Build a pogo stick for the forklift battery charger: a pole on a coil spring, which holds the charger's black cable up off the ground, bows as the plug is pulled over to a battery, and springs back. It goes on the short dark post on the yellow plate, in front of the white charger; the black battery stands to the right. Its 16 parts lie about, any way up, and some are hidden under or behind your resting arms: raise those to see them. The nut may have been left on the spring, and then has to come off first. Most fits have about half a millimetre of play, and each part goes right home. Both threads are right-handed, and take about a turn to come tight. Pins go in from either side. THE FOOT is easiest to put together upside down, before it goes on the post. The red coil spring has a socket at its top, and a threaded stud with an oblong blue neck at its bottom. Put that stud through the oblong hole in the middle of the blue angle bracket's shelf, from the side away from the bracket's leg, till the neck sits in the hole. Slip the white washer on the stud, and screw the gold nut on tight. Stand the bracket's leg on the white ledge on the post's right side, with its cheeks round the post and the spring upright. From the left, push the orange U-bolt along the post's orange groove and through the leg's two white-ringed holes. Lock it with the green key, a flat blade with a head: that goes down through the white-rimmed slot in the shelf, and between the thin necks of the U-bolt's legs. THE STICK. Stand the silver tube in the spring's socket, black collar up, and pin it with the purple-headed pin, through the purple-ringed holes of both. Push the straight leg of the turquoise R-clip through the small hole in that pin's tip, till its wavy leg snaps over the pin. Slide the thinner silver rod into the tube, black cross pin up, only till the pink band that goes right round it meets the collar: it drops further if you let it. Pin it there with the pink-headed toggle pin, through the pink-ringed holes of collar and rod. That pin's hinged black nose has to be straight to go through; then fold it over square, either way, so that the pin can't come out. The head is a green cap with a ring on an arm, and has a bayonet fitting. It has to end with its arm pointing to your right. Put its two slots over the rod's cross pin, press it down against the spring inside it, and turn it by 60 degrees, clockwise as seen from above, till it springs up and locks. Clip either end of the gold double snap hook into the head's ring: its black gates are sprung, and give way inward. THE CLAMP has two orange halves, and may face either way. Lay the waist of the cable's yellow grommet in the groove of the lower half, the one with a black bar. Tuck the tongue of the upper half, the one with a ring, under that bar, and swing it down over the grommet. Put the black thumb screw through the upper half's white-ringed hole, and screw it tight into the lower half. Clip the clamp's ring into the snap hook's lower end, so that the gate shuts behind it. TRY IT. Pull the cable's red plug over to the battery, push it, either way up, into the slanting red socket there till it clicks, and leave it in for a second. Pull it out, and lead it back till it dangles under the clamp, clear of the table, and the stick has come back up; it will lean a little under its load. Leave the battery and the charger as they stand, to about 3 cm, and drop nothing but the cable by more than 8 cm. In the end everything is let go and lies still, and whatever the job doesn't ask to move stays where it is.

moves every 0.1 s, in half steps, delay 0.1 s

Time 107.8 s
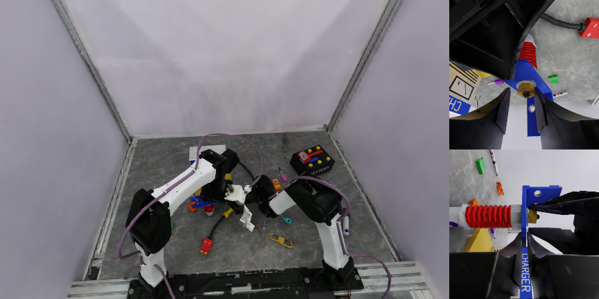C549 R489693353403500476500400498006 L482690352497600504481504402038

L501490502502394493500
L501490502502394491500
L502492501502394491500
L502492501502394493500
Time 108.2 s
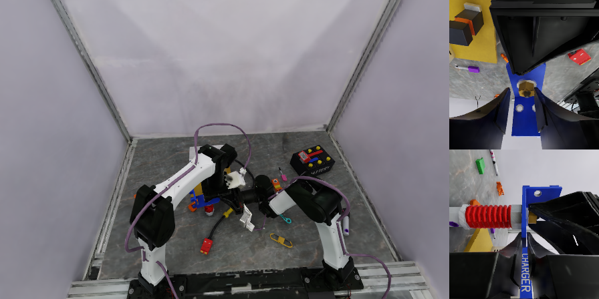C549 R489693353403500476500400498006 L481690352497600504525504403038

L502492501502394493500
L510492499502394493500
L515492496504394493500
L518492499504422493500
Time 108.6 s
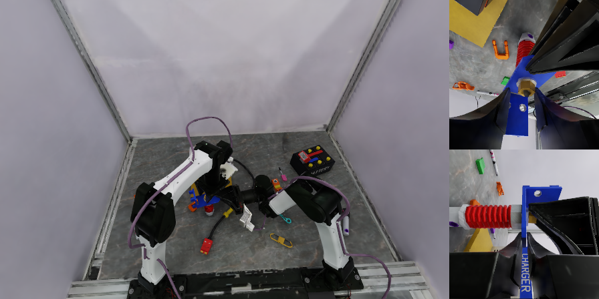C549 R489693353403500475500400498006 L480690351496600502573504431038

L516492499505450494500
L513492502503476495500
L510492505503488495500
L508492506503494495500
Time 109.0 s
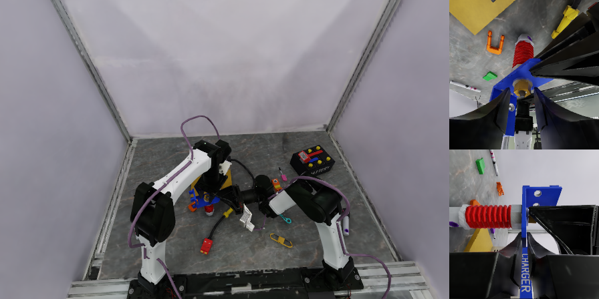C549 R489693353403500475500400498006 L481690351496600502588504452038

L508492506
L506492507
L506492505
L503496503
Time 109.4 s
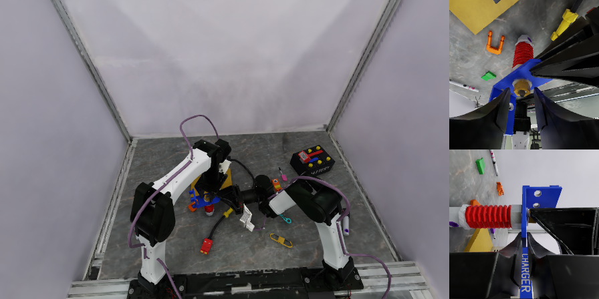C549 R489693353403500475500400498006 L481690351497600503589504454038

hold
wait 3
L500502500
L500502500500502500462
L500502500500502500462
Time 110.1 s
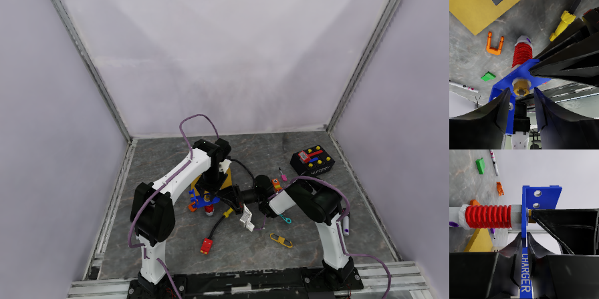C549 R489693353403500475500400498006 L482689351498600503589504455038

L500502500500500500475
L500502500500500500477
L500502500500500500477
L500502500500500500477
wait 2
L505502496501520502490
L508502493501540502490
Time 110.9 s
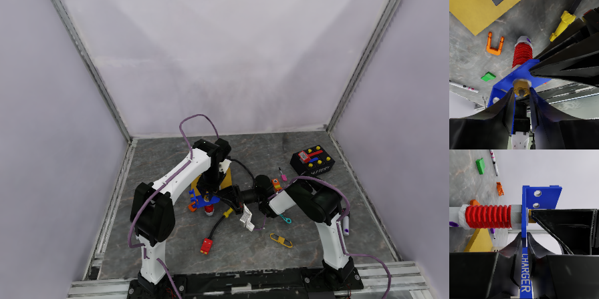C549 R489693353403500475500400498006 L482689352498600503589504454024

L508502491501570504490
L505502490502592506490
L503504489502608506490
L501504489500614506490
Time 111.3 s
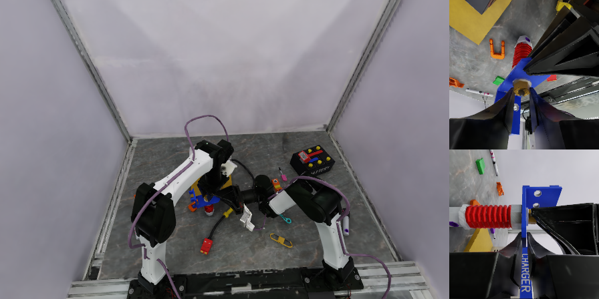C549 R489693353403500475500400498006 L482689351498600504573504432024

L499504488500618506490
L499504488500620508490
L496504487500620508490
L494504487498622509490
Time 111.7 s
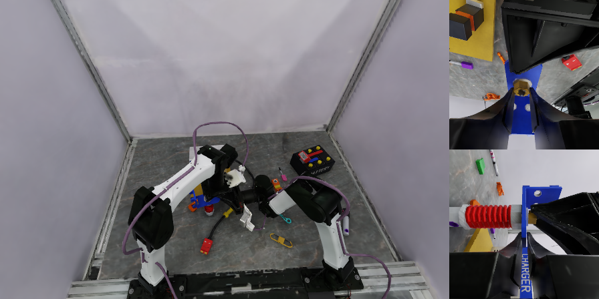C549 R489693353403500475500400498006 L482689351499600506529506405024

L492504488497622511490
L490504488497622511490
L488504489497622511490
L487504489499624513490
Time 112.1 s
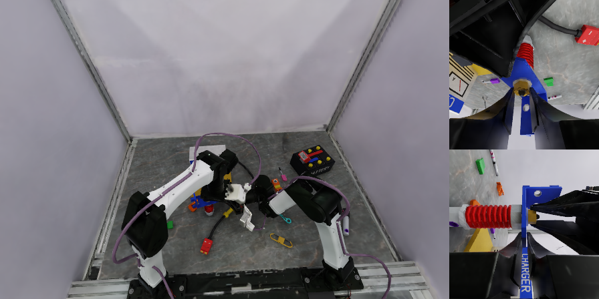C549 R489693353403500475500400498006 L482690350501600506476506403024

L490506493499624513490
L493506496499624513490
L494506495499592513490
L497504497498562509490
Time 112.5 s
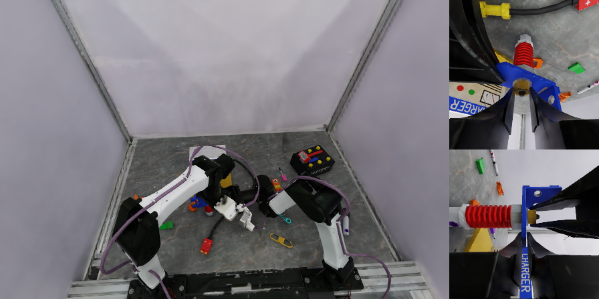C549 R489693353403500475500400498006 L482690350501600505429505430024

L495504497500534506490
L495504497500520506490
L495504497501514504490
L495504497501510504490
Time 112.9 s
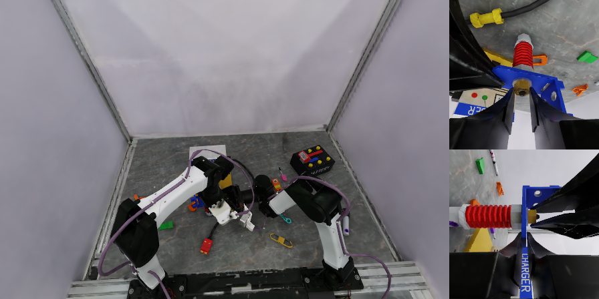C549 R489693353403500475500400498006 L482690350500600504418503443024

L495504497501508504490
L497504497
L497504497
L498504499
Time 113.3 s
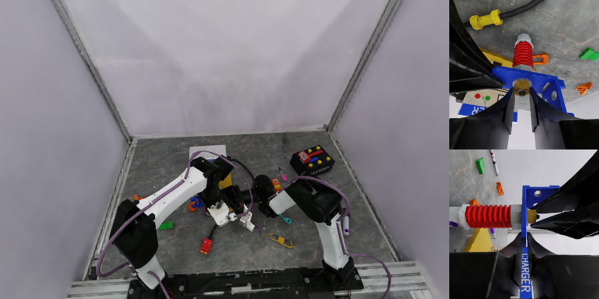C549 R489693353403500475500400498006 L482690350500600505416503446024

L496504499
L496504499
L496504499
L496504499499498502516
L496504499499498502516
L496504499499498502515
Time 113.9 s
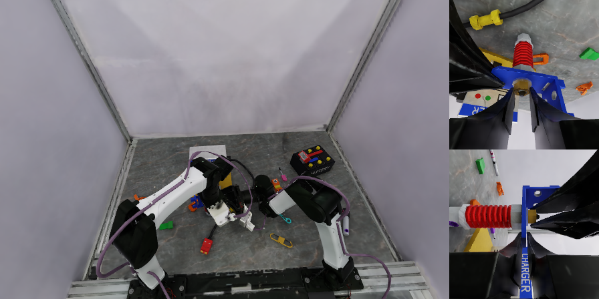C549 R489693353403500475500400498006 L481690350500600505415502447031

hold
L503500497
L503500497
L503500497
L509496502499488496500
L512494507499478496500
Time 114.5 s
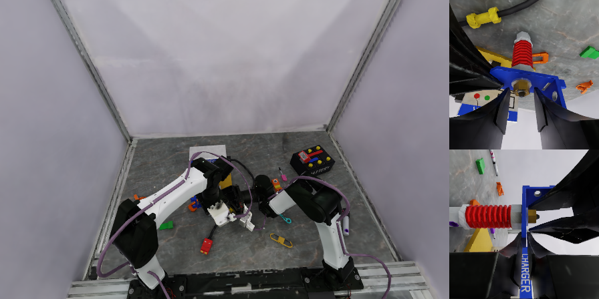C549 R489693353403500475500400498006 L481690350499600506415502447039

L511494509499450496500
L509490510500426494500
L509486508502410491500
L506486505504402491500
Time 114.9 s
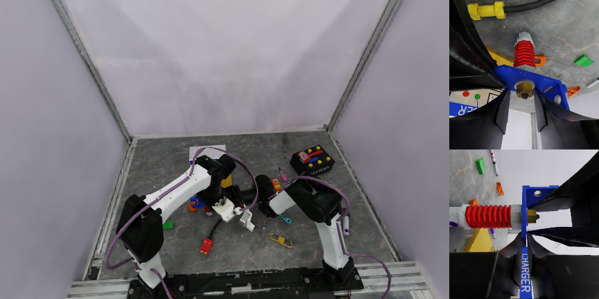C549 R489693353403500475500400498006 L482691352497600505429501430039

L506486505504398491500
L506486505504394491500
L504486507504392491500
L504486507505392490500
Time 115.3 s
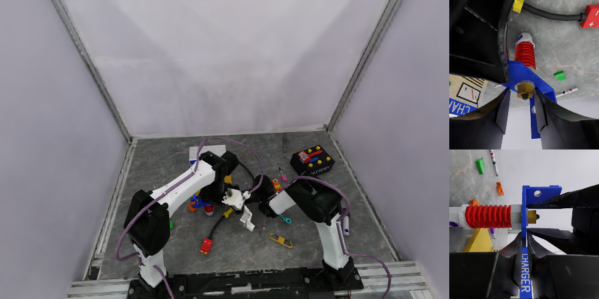C549 R489693353403500475500400498006 L482691351496600503467502406039

L502486501505392490500
L505486494505392490500
L507486496506420492500
L510486499504448493500
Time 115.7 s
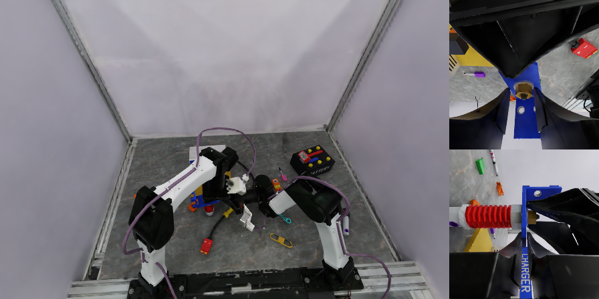C549 R489693353403500475500400498006 L481691351496600503510504401039

L509486502505472494500
L508486506505484494500
L506486507505490494500
L507486508505494494500
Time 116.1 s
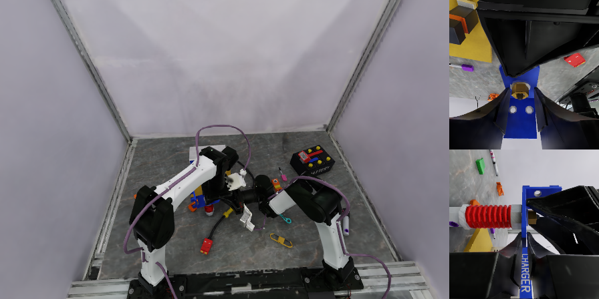C549 R489693353403500475500400498006 L482691350496600503530504405039

L507488508503496495500
L504490507
L502496501
hold
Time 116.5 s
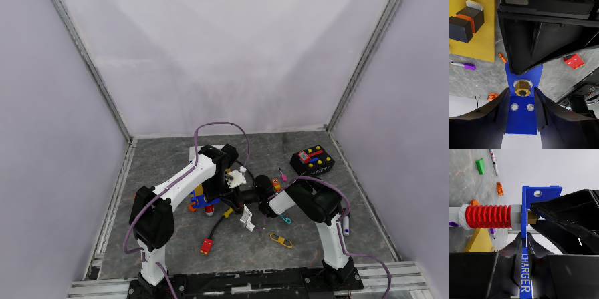C549 R489693353403500475500400498006 L482689351498600505532506406039

hold
hold
hold
hold
